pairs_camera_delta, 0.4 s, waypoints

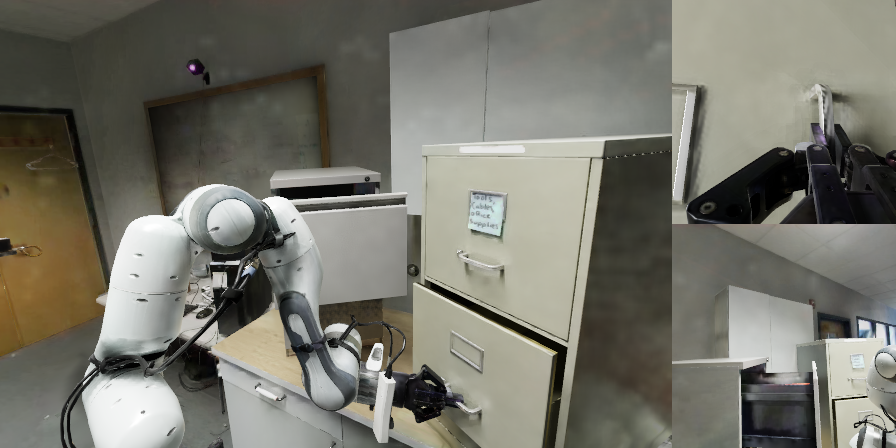R 267 390 733, 98 13 -13, -10 98 17, 11. Camera 781, -5 -97 -23

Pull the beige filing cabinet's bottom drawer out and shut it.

position x=+40 y=-7 z=+21 rotation rx=-1.1 ry=+0.3 rz=+0.2 grip=-11
